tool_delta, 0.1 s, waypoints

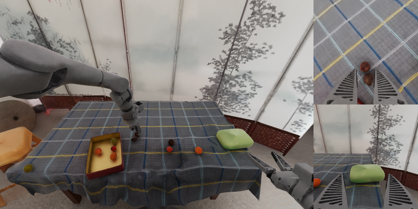R 512 541 367, -1 26 97, 100 0 2, 119. L -126 612 573, 8 97 24, 79 9 -61, 50. Base. Camera 675, 1 57 82, 100 -2 0

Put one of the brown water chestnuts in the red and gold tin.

R500500500 L501500523499501501502 B500500500
